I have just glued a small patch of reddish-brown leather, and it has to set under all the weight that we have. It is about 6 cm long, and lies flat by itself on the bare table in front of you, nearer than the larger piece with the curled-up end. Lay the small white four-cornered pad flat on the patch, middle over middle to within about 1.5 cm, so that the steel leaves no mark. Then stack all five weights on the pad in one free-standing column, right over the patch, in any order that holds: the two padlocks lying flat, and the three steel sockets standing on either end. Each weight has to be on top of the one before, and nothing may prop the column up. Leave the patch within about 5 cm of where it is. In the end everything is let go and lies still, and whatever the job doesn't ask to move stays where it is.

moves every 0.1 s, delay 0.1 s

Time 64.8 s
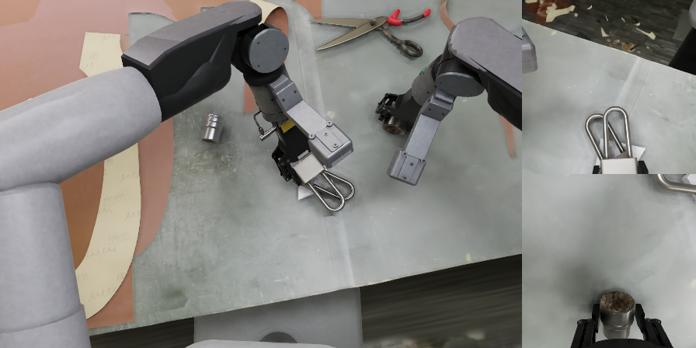C576 R549712328491599507408489536040e602620264 L510706304532585458420500440059e433616284

R500500500500500500486 L499502499
R501500500500500500486 L499502499
R501500500500500500486 L499502499
R500500500 L499502499
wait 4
R499493499499502501490 L498492503
R498486498497504502490 L495485506
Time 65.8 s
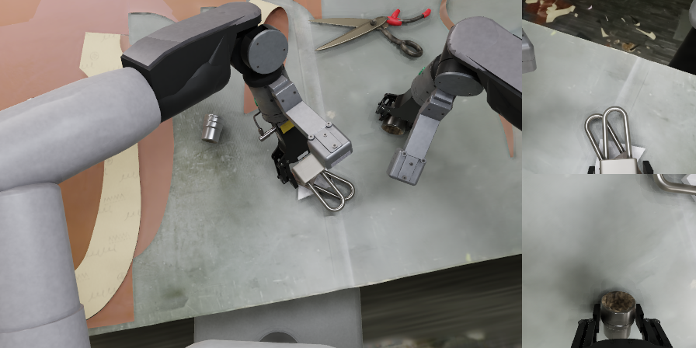C576 R549711327491599506408489537040e602620264 L510706303531585457420500440060e433615284

R496482498493511505490 L493472512501499500510
R494481498490517508490 L491462515501500500510
R492483497489518510490 L473470518505500501507
R490484495489517511490e498491499 L456482518509500502500
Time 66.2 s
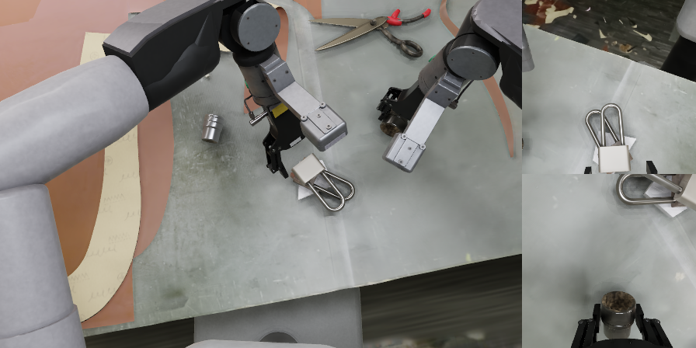C576 R546704325480598494419486557040e602618264 L504695308531586460420501441070e428610281

R488486492488516512490e499491498 L440490515510500502500
R489487492488516512490 L435492514510501502500
R486489491488515514490 L433495515509501502500
R486490489488514515490 L434497516508502502500
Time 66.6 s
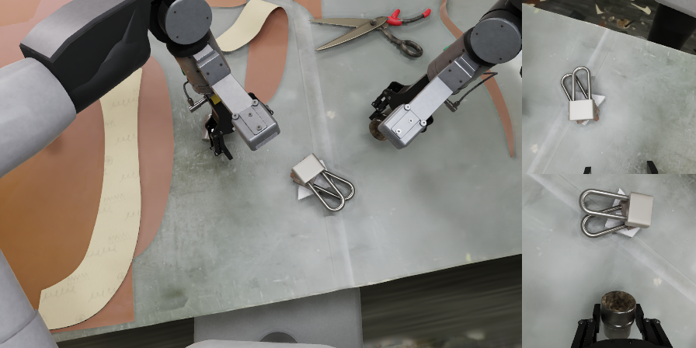C576 R540699320458589484437484576040e602618263 L478692315527592472418506443070e413605274

R484492488487512516490 L434499516508502502500e461507481
R482492488487511517490e505506496 L434500516508501502500e462511480
R480494488487511518490e505507496 L436501515507501501500
R481495487488510518490 L435501515507501502500
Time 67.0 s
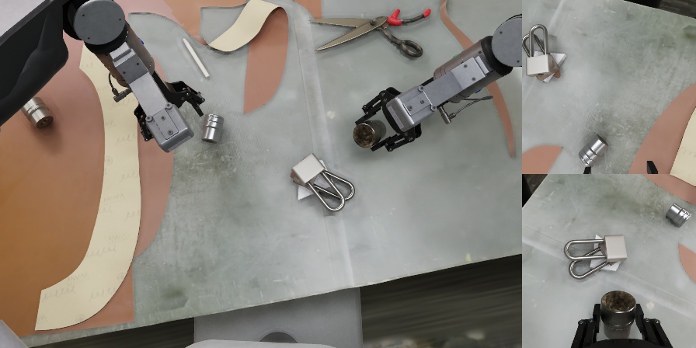C576 R531694315434572477455486588040e605622261 L451693321522596481416509447070e399607266

R480495487488509519490 L433502515507499503500
R478496486487508520490 L433502514507498503500
R476497486488507521490 L433503513507497503500
R476499485488507522490 L432504512508496504500e477516480
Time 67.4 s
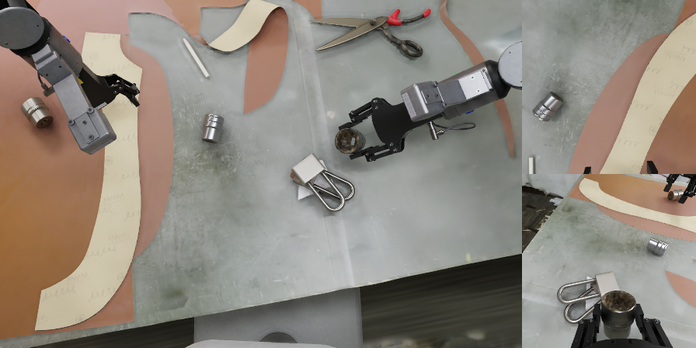C576 R522692311414545477470491595040e607629259 L423695327517598492415510448070e390610258

R476502485489508522490 L432505511508494505500e477517479
R476506485489508522490 L434506509508492505500
R481508487491506519490 L445506508507492505500
R486510489493505515490 L456505506506492505500
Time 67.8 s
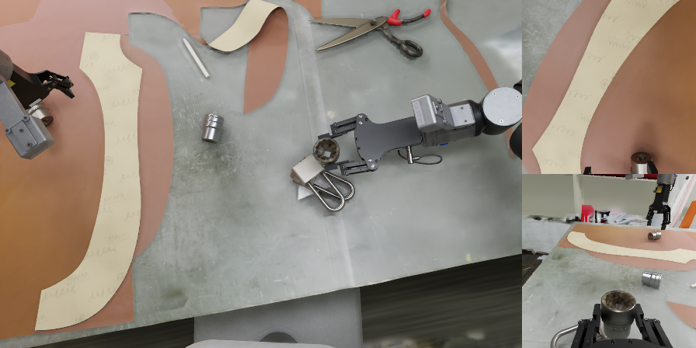C576 R513692306402514483482497598040e608638259 L396697331509600504420510441070e383615251

R490507493495504510490 L472504505504494504500
R494505496497502506490 L482502503503496502500
R496502498499501503490 L492500502
R498500499 L497500500
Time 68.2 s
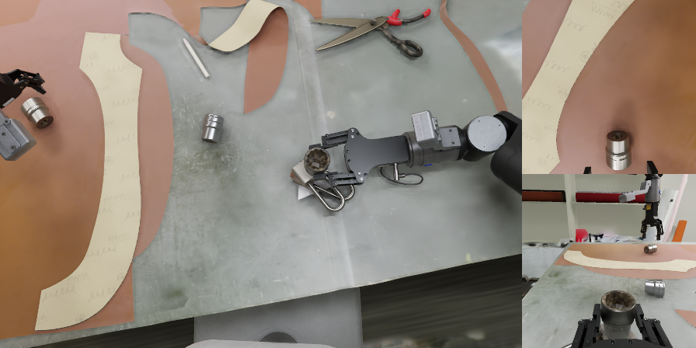C576 R511695304401504487487500599040e607643259 L388698332504599509423509437070e381617249

hold
R499498499
R499499499
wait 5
R498500500 L500504501
R496501499 L500509502
R495503498500500499490 L500517502
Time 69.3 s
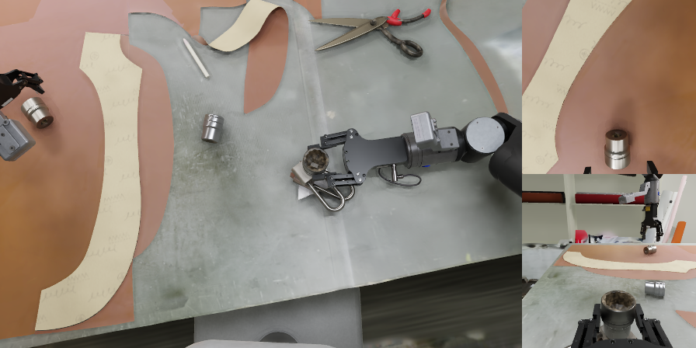C576 R510695304401503487487500599040e607643259 L388700333505599510423510437070e381617249

R495506498 L501522503499499500500
R497507498 L501522502
R499508499 L501520501e500513505
R500507500 L501516500499500501490e499512502
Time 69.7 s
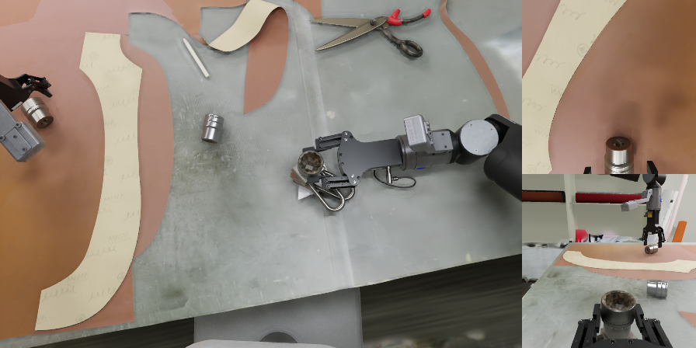C576 R508696303401503487487500599040e606644260 L388708334504599509423509436070e381620251

R500505500 L502512500500500500490
R501503501500500499515 L501507500500500500484
R501503501500500499515 L501504500500500499490
R501503500500500499512 L501502500500500499469
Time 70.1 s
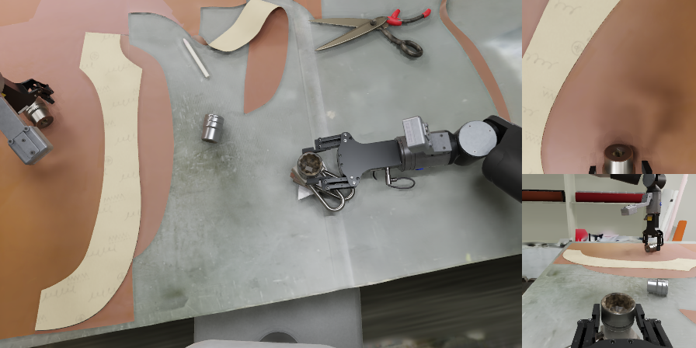C576 R508697303401504487487500599052e606644260 L388711334504599509424509436053e381623252

R501503500 L500501500500500500474
R501502500 L500500500500500500484
L500500500500500500487
L500500500500500500487
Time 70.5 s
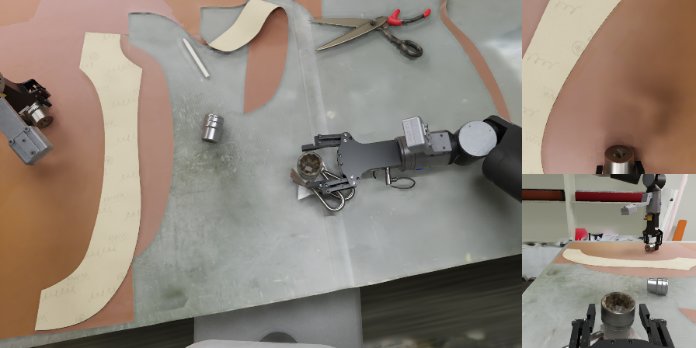C576 R509698303401504487487500599054e606644260 L388711334504599509424509436041e381622251

L500500499500500500487
L500500500
L500500500
hold
R508497501 L507490498
R516495502 L513479497
R529490506500500500516 L536472494497492492490
R537486507500500500516 L555470491494483484490
R535484510501504500510 L562475489492484482490
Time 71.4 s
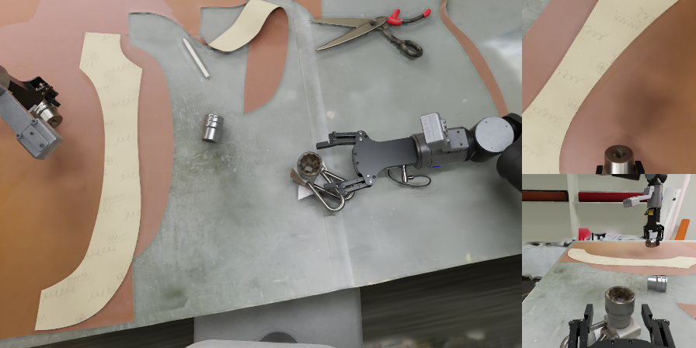C576 R519694304401504485485501599067e609642257 L401703330515599504435513425041e380620250

R530484509501506499500 L563481487492486482490
R527479509500506499500 L564485486491489482490
R526474510500506499500e514494476 L565485485490491481490
R522475509501505499500e512496479 L565486485489493480490
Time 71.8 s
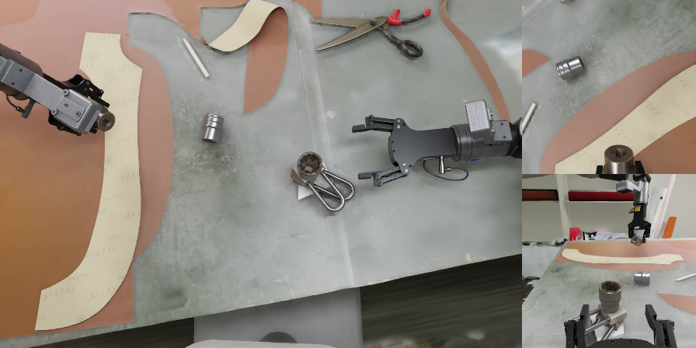C576 R530687308400507493493501600069e614639250 L428695325541591497455517413041e381620250

R517479507501504500500 L565487484489495479490
R511487503 L565487484488497479490
R507490503501502500500 L565487483488498478490
R503495502 L565488483488498478490
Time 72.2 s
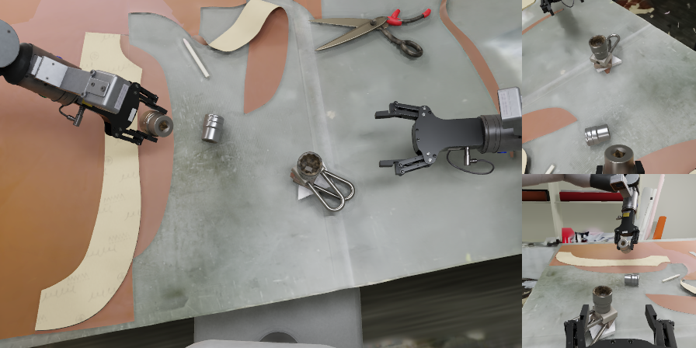C576 R536682310400508498498501600069e617638245 L455689318569571486466515407041e382623254

R500497500 L564489482487499477490
R499498499 L565489481487499477490
R500498499 L565491481487499477490
L566492480487499476490e512535515
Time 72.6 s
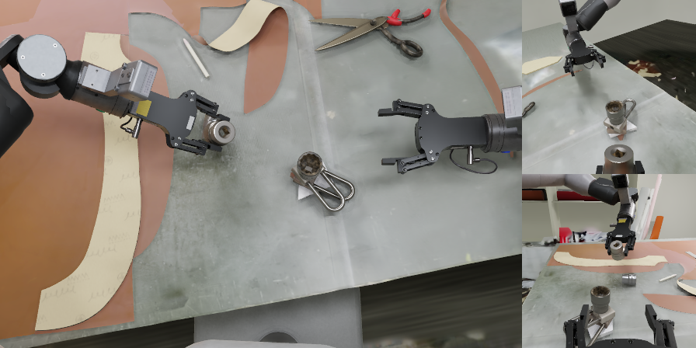C576 R536681311400508498498500600069e617637244 L482684312589541478473508404041e386631260

L566495480487499475490e515542515
L556498482489499478490
L545502484492499483490
L530501490495499489490
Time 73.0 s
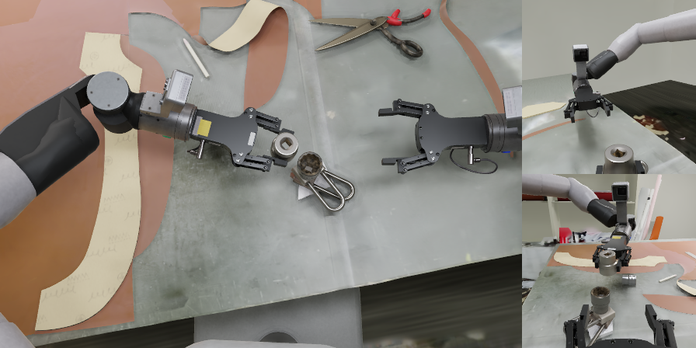C576 R536681311400508498498500600069e617637244 L505683306597509477477501403041e391643265

L519501493496500493490
L509499498498499496490e503511500
L503499500e500507498
L501498501
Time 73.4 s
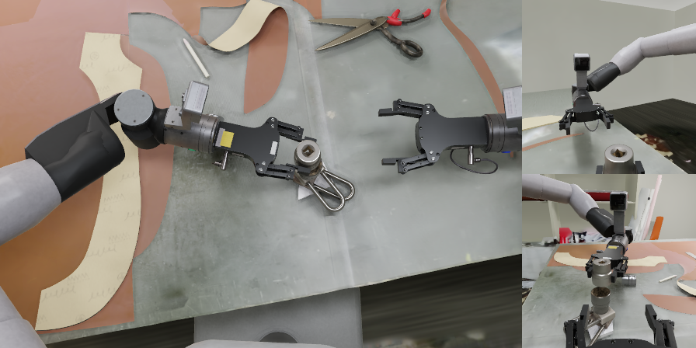C576 R536681310400508498498500600069e617637244 L509684304597503478478499403041e394648266

L501498500
L500498500
L500497500
L500498501
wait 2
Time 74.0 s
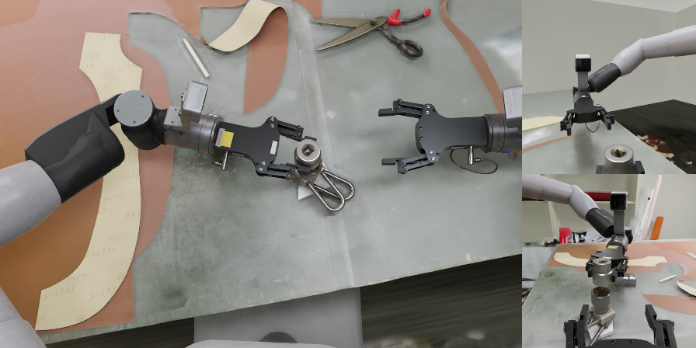C576 R536681310400508498498500600069e617637244 L510683304597502478478499403041e394648266

hold
L502501499501500501490
L503502498
L503505497
L503509497500501501490
L503511498
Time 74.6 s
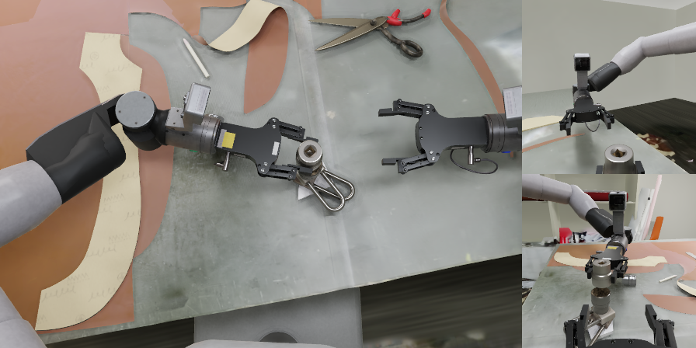C576 R536681310400508498498500600069e617637244 L511685303597504478478500403041e394648266

L502512499
L501510499
L500507499
L500503499500500501515
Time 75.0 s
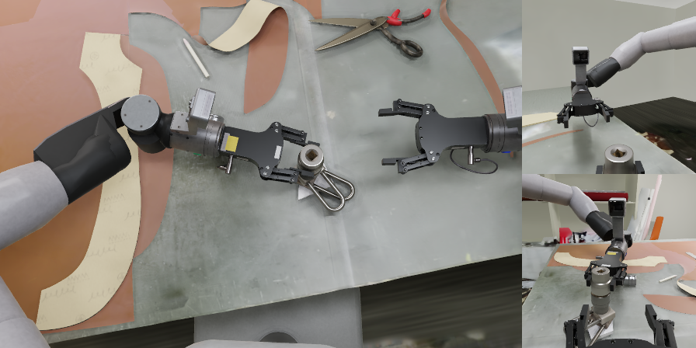C576 R536681310400507498498500600069e617637244 L511688303597504477477500403041e395650267

L500502499500500501515
L500502499500500500512
L499503500
L500503499
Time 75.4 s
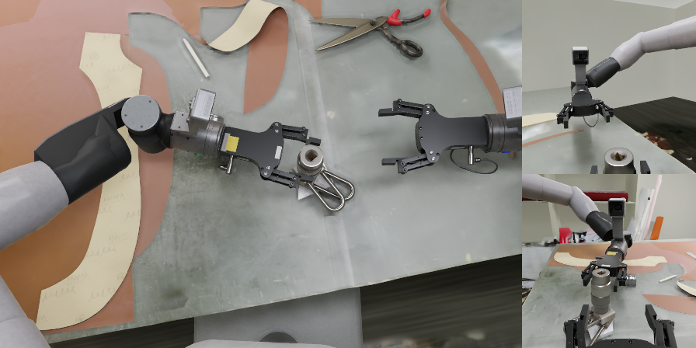C576 R536681310400507498498500600069e617637244 L511688303597504478478500403054e395650267

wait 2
L492498502
L484495504
L472490508500499501517
L464487510501499501517
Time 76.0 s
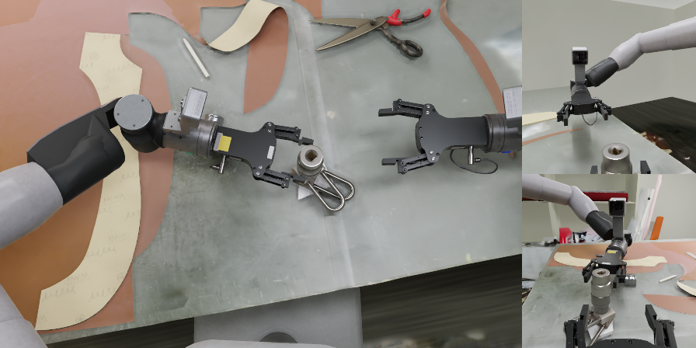C576 R536681310400507498498500600069e617637244 L505687304597504477477499403060e393648266

L470491510505505508511
L480498509508511516500e502483506
L484498510512514520500e509479513
L484497511514515521500
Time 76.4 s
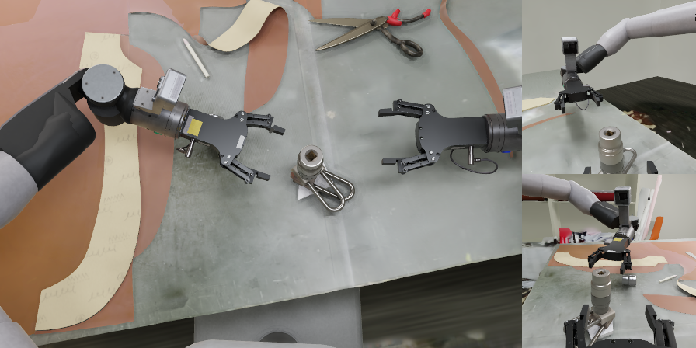C576 R536681310400507498498500600069e617637244 L494687306590526465463502407070e393641266

L485497511515516520500
L486499511516516519500
L486502510516516517500
L483504510517517518500
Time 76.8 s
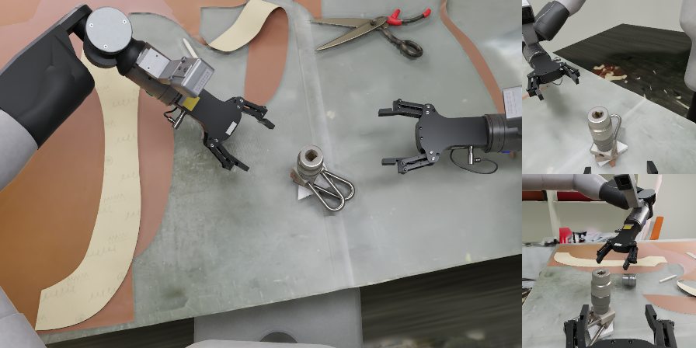C576 R536681310400507498498500600069e617637244 L489687309570556455441509420070e401627273

L479508511519517519500
L481507511520518517500
L485506511519519513500
L487505511519519512500
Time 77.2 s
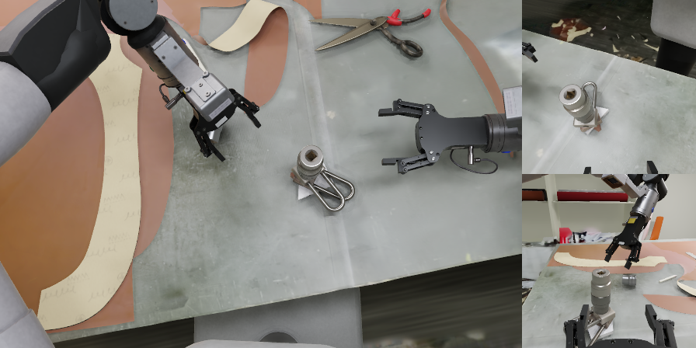C576 R536681310400507498498500600069e617637244 L480691313541582460419512442070e413610276

L488506512519520511500
L488506511519521509500
L489506511518521507500
L489506512518522507500
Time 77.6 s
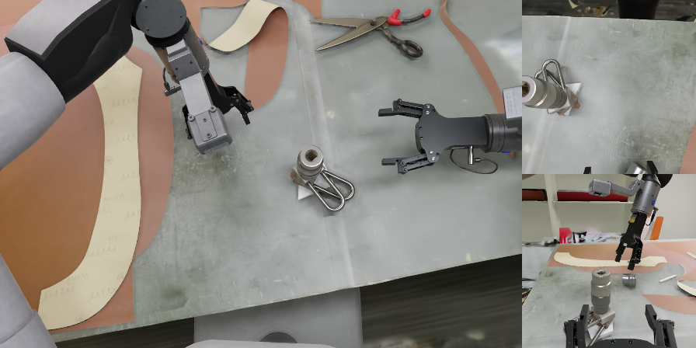C576 R536681310400507498498500600069e617637244 L474694319518596477405511472070e416604275

L489507512517524506500
L490507511516524504500e487505497
L492506508513520502500e483510497
L495506504509517501500
